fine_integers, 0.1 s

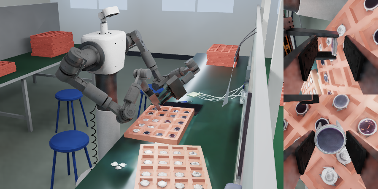R 314 124 113, 29 47 -84, 67 -72 -18, 41. L 334 168 149, -62 -54 -58, 29 52 -80, 34. Camera 851 -1681 888, -32 88 -34, 94 34 0
31430,12397,11315,-25479,-9249,-6316,4089,33386,16840,14904,-7804,-23093,10916,3402

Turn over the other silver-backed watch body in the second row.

36337,8091,9104,-27959,-6128,-4730,3417,33186,16820,14723,-7790,-23063,10959,3428
